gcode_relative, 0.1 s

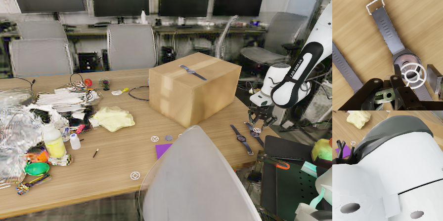R 229 -425 45, -1 -1 -100, -100 -8 1, 36. Camera 309 544 700, 35 -76 -55, -90 -43 3

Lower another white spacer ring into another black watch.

G91 G1 X0.0 Y-0.9 Z-1.1 A0.0 B0.0 C0.0 S0.0
